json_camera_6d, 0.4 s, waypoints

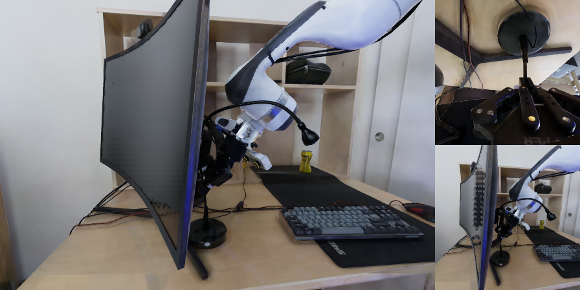R -38 125 542, -58 81 -8, 34 15 -93, 8. Camera 348, 0 -99 -16
{"arm": {"position": [-0.038, 0.125, 0.542], "rotation": [0.739, 0.565, 0.367, 0.342, 0.154, -0.927], "gripper": 0.008}}

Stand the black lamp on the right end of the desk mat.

{"arm": {"position": [-0.016, 0.067, 0.535], "rotation": [0.750, 0.568, 0.339, 0.312, 0.147, -0.939], "gripper": 0.000}}
